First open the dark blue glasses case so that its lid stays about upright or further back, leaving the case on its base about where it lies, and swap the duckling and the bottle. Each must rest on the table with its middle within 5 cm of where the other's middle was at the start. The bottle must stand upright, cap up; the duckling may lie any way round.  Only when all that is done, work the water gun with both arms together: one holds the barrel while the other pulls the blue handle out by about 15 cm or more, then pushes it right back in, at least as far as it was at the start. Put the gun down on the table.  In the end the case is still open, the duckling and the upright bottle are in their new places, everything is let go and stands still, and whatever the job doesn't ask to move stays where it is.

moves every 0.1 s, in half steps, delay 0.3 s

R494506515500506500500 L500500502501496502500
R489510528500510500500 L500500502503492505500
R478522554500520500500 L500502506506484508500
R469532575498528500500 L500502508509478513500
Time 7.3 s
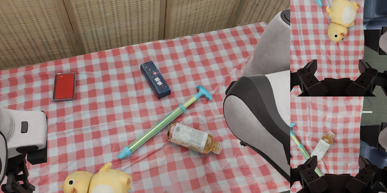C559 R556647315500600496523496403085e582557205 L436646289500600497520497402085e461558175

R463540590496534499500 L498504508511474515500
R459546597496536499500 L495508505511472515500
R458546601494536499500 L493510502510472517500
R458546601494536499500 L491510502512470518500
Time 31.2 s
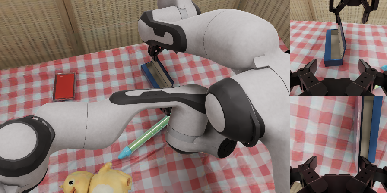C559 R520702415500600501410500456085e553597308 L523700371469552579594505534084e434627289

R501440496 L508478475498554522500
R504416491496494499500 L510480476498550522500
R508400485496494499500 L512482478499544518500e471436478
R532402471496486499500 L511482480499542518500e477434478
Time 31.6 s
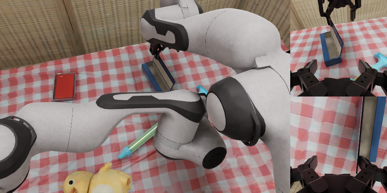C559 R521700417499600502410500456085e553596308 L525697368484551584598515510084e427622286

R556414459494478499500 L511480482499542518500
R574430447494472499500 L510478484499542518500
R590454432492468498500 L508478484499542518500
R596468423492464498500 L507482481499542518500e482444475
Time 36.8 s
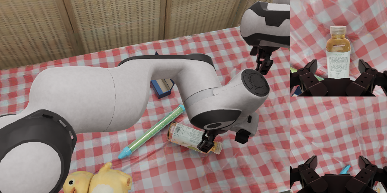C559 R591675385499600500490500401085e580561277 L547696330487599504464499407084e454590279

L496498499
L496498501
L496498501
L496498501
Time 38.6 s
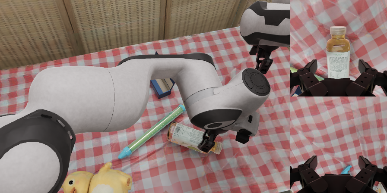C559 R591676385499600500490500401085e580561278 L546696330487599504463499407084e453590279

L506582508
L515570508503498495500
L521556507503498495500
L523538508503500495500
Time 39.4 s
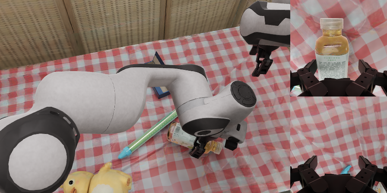C559 R591676385499600500490500401085e580561278 L542708329484599503464497407084e453594282

L523518514505500495460
L520518511503500495460
L515514508501500496460
L508512502499500498460
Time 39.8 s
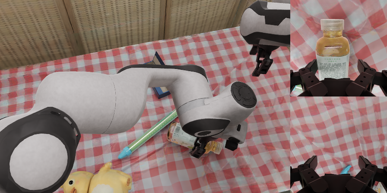C559 R591675385499600500490500401085e580561278 L543708330485599504464499407072e453595282

L504510501499500498460
L502512499498500500460
L502512499498500500460
L502512499498500500460
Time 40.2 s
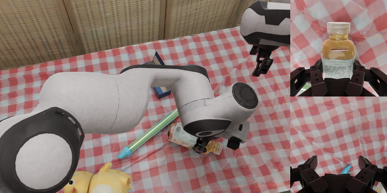C559 R591675385499600500490500401085e580561278 L544708331486599506464500407053e454595282

L502512499
L502512499
L502512499
L502512499
L502498499
L502482499
L499454498497500497490
L495424497
L490402498
L464390495491504494490
L434388491488508491490
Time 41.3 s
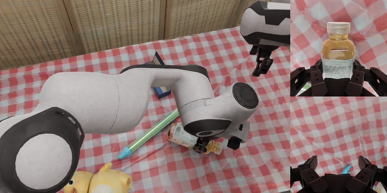C559 R591675385499600500490500401085e580561278 L545707331487599505464500407052e453595282

L411392485484512490490
L416418483487512495490e409458462
R491502494 L406434474485514492490e400470462
R485502488 L406446464482516489490
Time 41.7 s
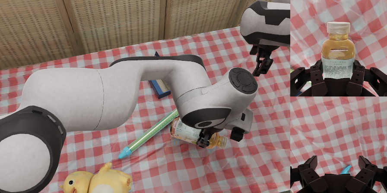C559 R591675385499600500490500401085e580561278 L543695332495600501464499407052e446592280

R476500481 L402448456477518484490
R477498484 L419454461481514487490
R459496473 L419454463479514484490
R445496463 L419454461478516482490
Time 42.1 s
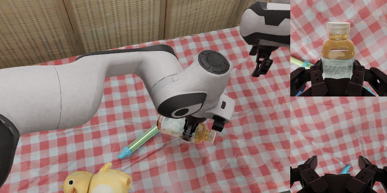C559 R590676384499600499490499400085e579561277 L531689332501600495460496408052e432590276

R429498453 L414450457475518477490e387530457
R440498462 L430456459480516480490e406528464
R436498459 L427454461479516478490
R433498456507504498500 L426454456475518475490
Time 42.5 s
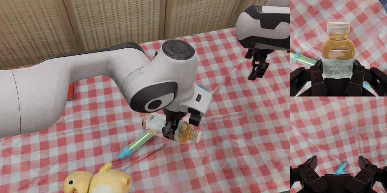C559 R584676380499600498492498400085e578559275 L519685331508599487456492410052e420591271

R426498450507504498500 L419450453473520475490
R440498460507504498500 L437454457479518478490
R436498459507504498500 L433454456479516476490e425542456
R435498456507504498500 L430452451477518476490e425548454
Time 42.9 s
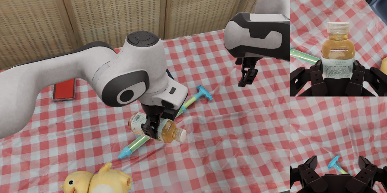C559 R574676373499600497492497400085e576557270 L508682329517596478451489413052e408596267

R426498452509504498500 L423448447474520471490
R442498462508504500500 L442452454480516474490
R438498459508504500500 L437452457480516472490
R435498456508504500500 L433450456478516472490
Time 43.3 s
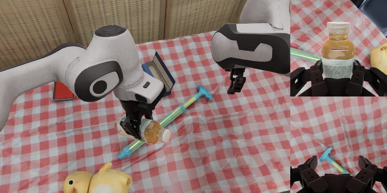C559 R565676366499600496492496400085e573555265 L496680327524592469446485417052e399601262

R426498452508506500500 L426448452476520471490
R439498464506506500500 L441450458480516474490e459544467
R436498461506504500500 L438450459480516474490e459548465
R434498460508504500500 L435450455479516470490
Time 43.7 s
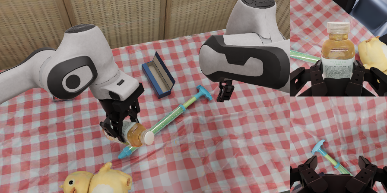C559 R556676359499600497492497400085e572553260 L486678323531586459441484421052e391607256

R425498454508504500500 L428448451475518467490
R439498464508504500500 L443450457481516470490
R436498461508506500500 L437452455481516470490
R432498460508506500500 L434454452481516470490
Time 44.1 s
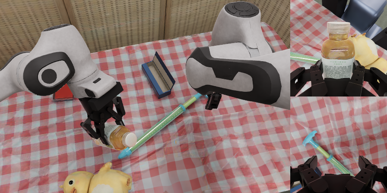C559 R546676352499600496493496400085e570552255 L475677320537579450436483425052e386612252

R425498454508506500500 L425454446477518467490
R439498464508504500500 L442456454480514472490
R435498463508504500500 L436458453481514470490
R434498460508504500500 L432458450479516468490
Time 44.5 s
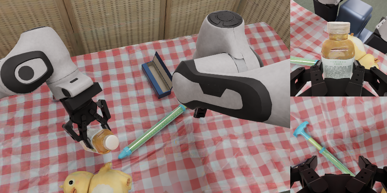C559 R536676345500600496492496400085e569552251 L465676316542570442431483430052e383617249

R423500455508506502500 L424458443477518467490
R437500465508504502500 L440458452481514470490
R435500463508504502500 L438458453481514470490
R433498462508504502500 L436458451481514468490e492500483
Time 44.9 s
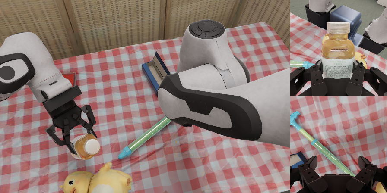C559 R527676338500600497492497400085e567551248 L454676311545560434426484435052e381621246

R425498456508506502500 L427456446480516466490e494498484
R437498465508506502500 L442456454483514471490
R433498462508504502500 L439454456484512473490
R429500461508504502500 L437452455482512473490
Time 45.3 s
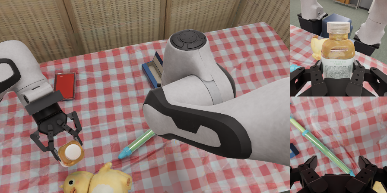C559 R518676332500600497492497400085e566551246 L445676306548550428422487439052e380624244

R423500455508504502500 L432452452481514470490
R437500465508504502500 L446452459484512473490e498488493
R433500464506504501500 L448454462486510474490e500488494
R429500463505506503500 L449452464486510474490
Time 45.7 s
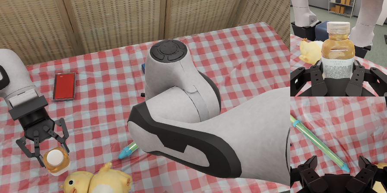C559 R508676325501600497492497400085e565551244 L436677302548540422418488443052e379625243

R418500456505506503500 L442450460486512474490
R430498468505506503500 L453448467489510477490
R424498466505504503500 L454448470489510477490
R418498467505504503500 L456448472489510477490e501484502
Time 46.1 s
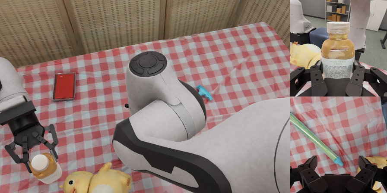C559 R500677318501600497492497400085e564551242 L429678298549531418416491446052e379626243

R409498462505504505500 L452448469488510476490e503486505
R421500471505504505500 L461450476489508479490
R417504470503504505500 L470448482490508481490
R411506469503504503500 L477446486494508484490
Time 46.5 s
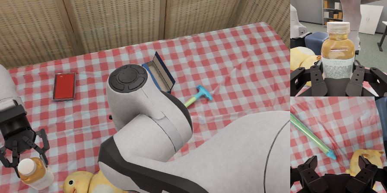C559 R491676310502600498492499400085e563551241 L423678294548524416414494449052e379627243

R402506465 L480446489494508484490
R416506474 L484446490495508486490e508468510
R413510469 L484446490495508486490e506468508
R411512469 L484446490495508486490
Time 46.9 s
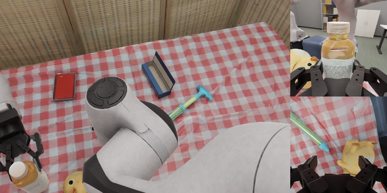C559 R482676304501600499492499400085e561551242 L420678293549520415414495450052e379627243

R402514463 L481444487495508486490
R415512470 L480442489497508489490
R422524474 L480440489497506489490
R430532482 L482440489497506489490
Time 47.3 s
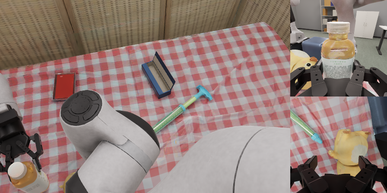C559 R473676297502600500492500400085e559552245 L419679292548518414413496450052e379628244

R436536486 L482442489497506489490
R437536488500504506500 L485442488497508489490e507458506
R441534489500502506500 L485442488497508489490e507458506
R446526492500502506500 L484442490498508491490
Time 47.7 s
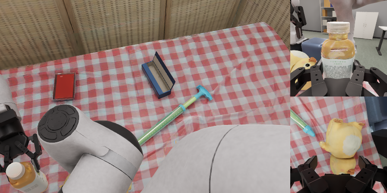C559 R466679292502600500492500400085e555553249 L419679292549517414413497450052e379628244

R453524496500502506500 L486440490498506491490
R457522499500504506500 L485448494500506494490
R461522500503504505500 L489464495
R461522500503502505500 L493482496
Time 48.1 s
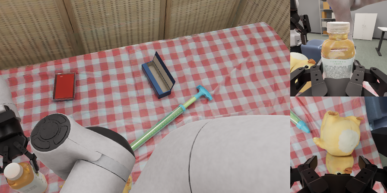C559 R463683290502600499492499400085e553555253 L418676291548515413413499451052e379626244

R461524500503502505500 L499496498
R463518501500502506500 L502506499
R466514504500502506500 L503510497
R467510506502504507500 L503510497
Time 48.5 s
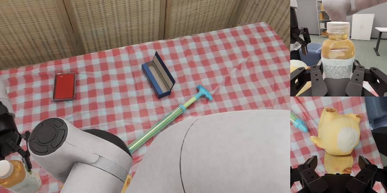C559 R462685289503600499492500400085e551556255 L416670291546515413411500454052e380622245

R469506507502504507500 L504506499
R469504507502502507500 L504504501
R471504507503502505500 L504502501
R474506506 L504502501
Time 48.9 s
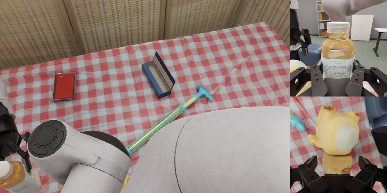C559 R461686289502600499491499400085e550556256 L416671290546514412411499454052e380621245

R481506503
R489504501
R498502501
hold
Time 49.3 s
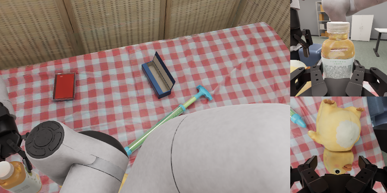C559 R458687290500600500491500400085e549557258 L416672290546514412411500454052e380622245

R504498501
R502496500
R502496499
R502496499
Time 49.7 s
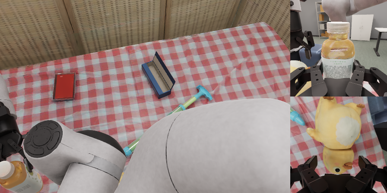C559 R457688290500600500490500400085e548558259 L417672291546514412411501454052e380622245

R504496499
R504496501
R504496501
R504496501
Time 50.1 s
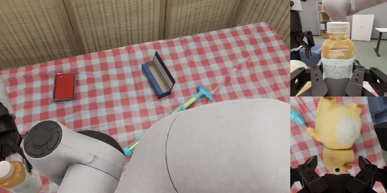C559 R457688290500600500490500400085e548558259 L416672290547514413412500453052e380623244

R504496501
R504498501
R504498499
R504500499
R504500499
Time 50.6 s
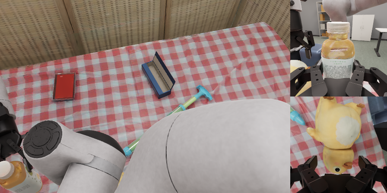C559 R457687290500600500490500400085e549558259 L416672290547514413412500453052e380623244

R504502499
R504502499
R505532497
R503562495
R501560494
R494574492
R489578493
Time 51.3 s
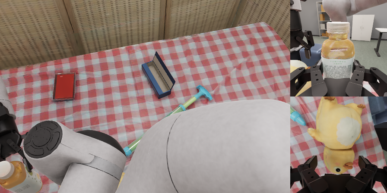C559 R458688290501600501491501400085e548558260 L416672290547514413412500453052e380623244

R486568497
R484560496
R484540496
R484526498
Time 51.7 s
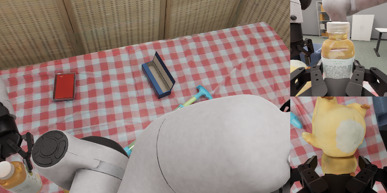C559 R459697290502600502491502400085e545560263 L416672290546514413412500453052e380623244

R482514499
R482510499
R482510499499500504460
R484510500499500504460
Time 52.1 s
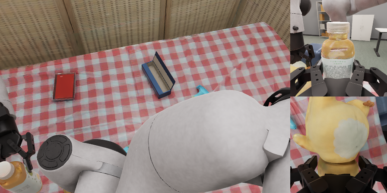C559 R459701289502600501491501400085e543562266 L416672290546514413412500453052e380623244

R485510500497500503460
R489510501498500501460
R492512500498500501460
R492512500498500501460
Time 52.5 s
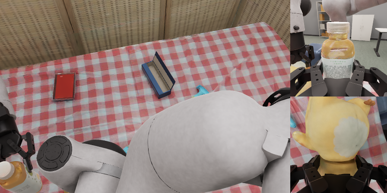C559 R458701289500600501491501400069e543562266 L416672290546514413412500453052e380623244

R494512499498500501460
R494512499
R496512499
R496512499
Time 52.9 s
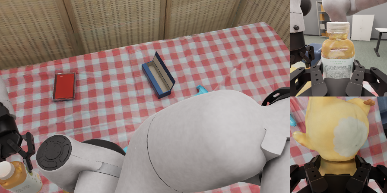C559 R457701290500600501491501400069e544562266 L416672290546514413412500453052e380623244

R497512497
R502500500
R507486504
R522462512498498500490
R539438518496496499490
R548424521498494500490
R572416525500490498460
R589416525501488496460
R603420524501486494460
R613434527502486492460
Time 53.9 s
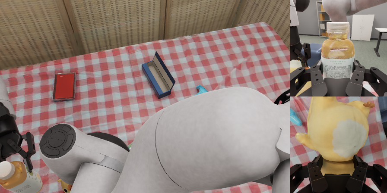C559 R459695294497600499491499400060e547560263 L416672290546514413412500453052e380623244

R619448528503486495490
R623460529501486494490
R597472515501490494490
R597478517501488494490 L508500500
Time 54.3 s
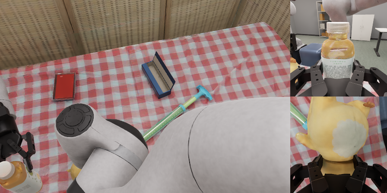C559 R470686300497600499497499400060e554555255 L416672290546514413412500453052e380623244

R596482518501488496490 L518502501
R607484525499486496490 L527504501
R588486518501490496490 L525502500
R592486521500490498490 L544502499
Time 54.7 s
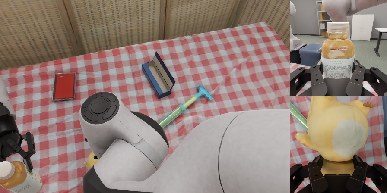C559 R481685305498600500502500400060e558553249 L417672291546515413412500453052e380623245

R592486519500488498490 L562502499
R601486524500486498490 L581504498
R582484517500490498490 L568498499
R584484519500490500490 L577496497494498500490
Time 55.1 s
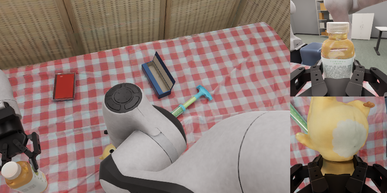C559 R492685310499600500506500400060e561552246 L421674291546516412411501454052e380623245

R586484520500488500490 L585494499494496500490
R595486524500486500490 L597496500494494499490
R579486514500490500490 L577492499492494498490
R582488517500490500490 L581492498492496498490
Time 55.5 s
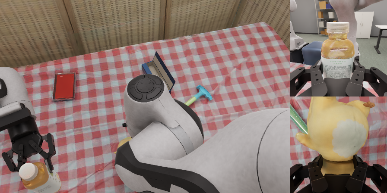C559 R502685315500600500511500401060e563551245 L432676291544517412411501455052e381622246

R584490517500488500490 L585494499492496498490
R594492522500488500490 L597496500492494498490
R577490515500490500490 L579494499492494498490
R577502515502490500490 L581498500492494498490
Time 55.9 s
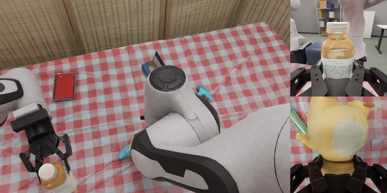C559 R512685321500600500515500401059e565551244 L443677291544517412411501455052e382622248

R576512517502488500490 L584504501490494498490
R583522521502486500490 L592508503490492498490
R574540519502488500490 L578522501489494495490
R557552512502490500490 L562530499489494495490
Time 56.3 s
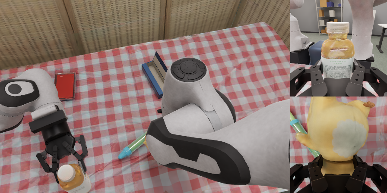C559 R523686325500600499519499402059e567551245 L453679291544519412410500456052e383623251

R538558506500492500490 L543532501489492495490e508532517
R525554500500492500490 L529532501489492495490e505526512
R518540501500494500490 L520522503491492496490
R515528500 L514518503493494494490
